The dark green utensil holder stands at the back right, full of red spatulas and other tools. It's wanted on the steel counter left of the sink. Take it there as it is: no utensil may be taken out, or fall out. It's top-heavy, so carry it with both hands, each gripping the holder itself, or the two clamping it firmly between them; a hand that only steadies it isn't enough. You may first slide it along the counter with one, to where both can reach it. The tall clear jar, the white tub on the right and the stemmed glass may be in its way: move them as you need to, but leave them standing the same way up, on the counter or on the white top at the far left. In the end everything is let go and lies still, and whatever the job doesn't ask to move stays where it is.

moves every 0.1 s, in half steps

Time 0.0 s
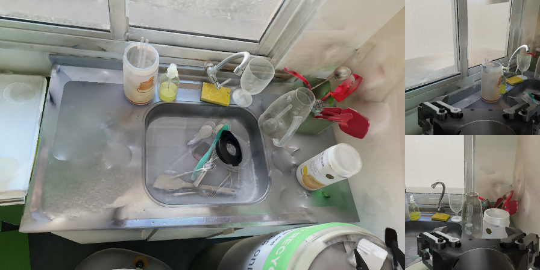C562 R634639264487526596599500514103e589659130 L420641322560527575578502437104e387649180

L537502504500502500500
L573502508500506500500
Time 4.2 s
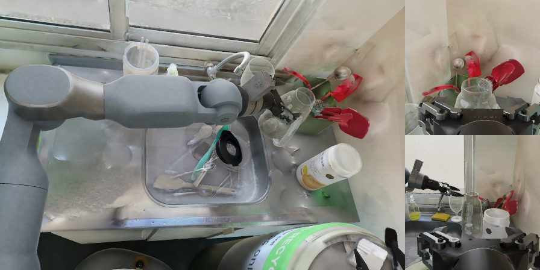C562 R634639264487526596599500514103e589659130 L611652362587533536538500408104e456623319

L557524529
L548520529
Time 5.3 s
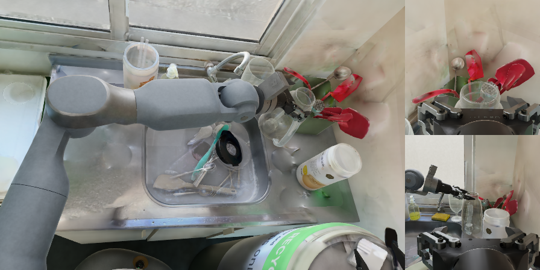C562 R634639264487526596599500514103e589659130 L622657367587534537539500408104e469626318

L500500500500500500460
L500500500500500500460
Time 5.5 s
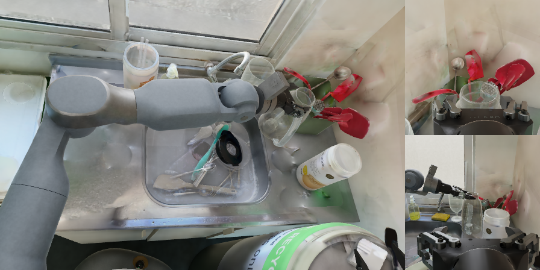C562 R634639264487526596599500514103e589659130 L622657367587533536539500408072e469626318

L500500500500500500460
L501500502500500500460
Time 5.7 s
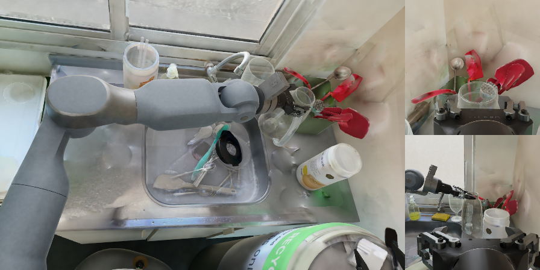C562 R634639264487526596599500514103e589659130 L623657367587533536538500408069e469626318

L501500502500500500460
L499500502500500500460
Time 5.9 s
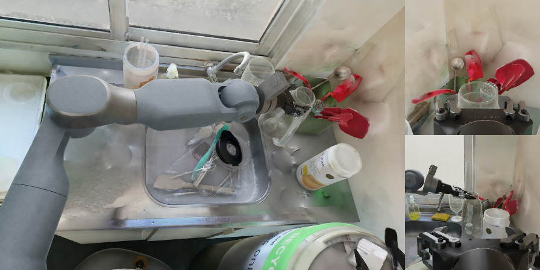C562 R634639264487526596599500514103e589659130 L623657367587533536538500408069e469626318

L496492499
L493484498
L483472492
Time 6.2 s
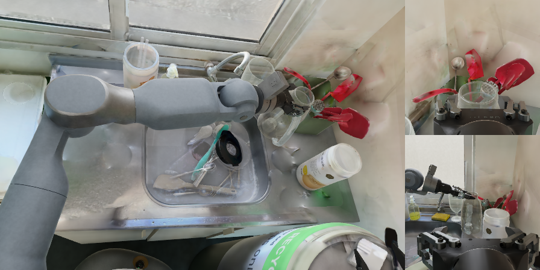C562 R634639264487526596599500514103e589659130 L621657367587534536539500408069e468625318

L480460487
L478450482
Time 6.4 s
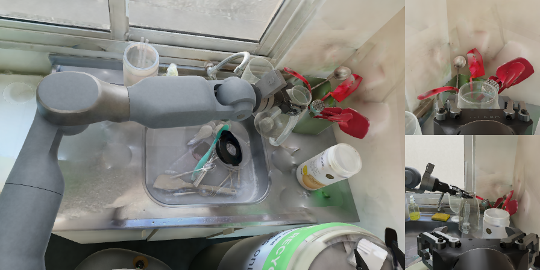C562 R634639264487526596599500514103e589659130 L618655367586535537539500408069e465624318

L481444477
L490460482
